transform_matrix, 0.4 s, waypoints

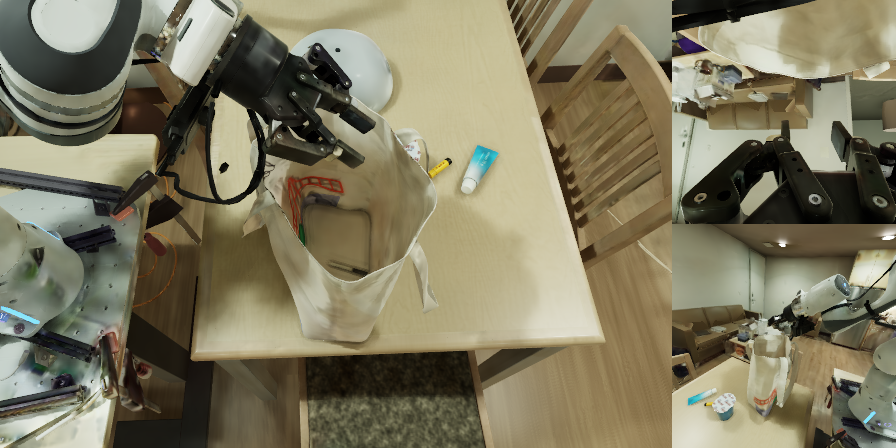R 524 22 448, 78 -26 -57, 31 95 -2, 44. Camera 491 -294 876, 1 45 -89, 100 -3 0
matrix: -0.546 0.310 0.778 0.524 0.163 0.950 -0.265 0.022 -0.822 -0.018 -0.569 0.448; gripper: 0.044

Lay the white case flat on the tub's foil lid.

matrix: -0.552 0.201 0.809 0.559 -0.333 0.837 -0.435 0.005 -0.765 -0.509 -0.395 0.466
